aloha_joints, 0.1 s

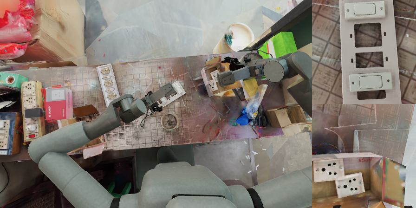R joints 128 61 -128 -99 28 12 63, 464 -255 181, 25 25 -94, 93 21 30, 70. L joints -72 48 83 -119 -89 65 15, 365 53 63, 19 -38 -91, -89 -45 0, 69. Camera 266 72 927, 10 -2 -100, -7 -100 1
[-1.260, 0.834, 1.447, -2.076, -1.560, 1.135, 0.255, 0.98, 2.236, 1.057, -2.239, -1.729, 0.491, 0.208, 1.094, 0.99]

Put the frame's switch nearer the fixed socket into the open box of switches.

[-1.270, 0.805, 1.455, -2.061, -1.602, 1.134, 0.307, 1.00, 2.236, 1.057, -2.239, -1.729, 0.491, 0.208, 1.094, 1.00]
